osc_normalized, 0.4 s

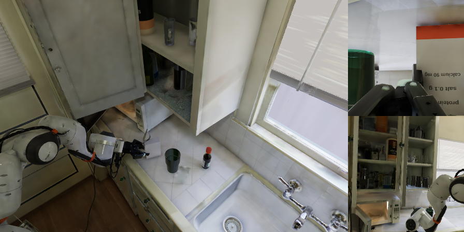R 715 -51 52, 57 -67 -48, 76 65 1, 41. Camera 107 -622 1098, 63 39 -68, 53 -85 0

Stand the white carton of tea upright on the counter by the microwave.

[-0.003, 0.001, 0.003, 0.001, -0.008, 0.009, 0.94]
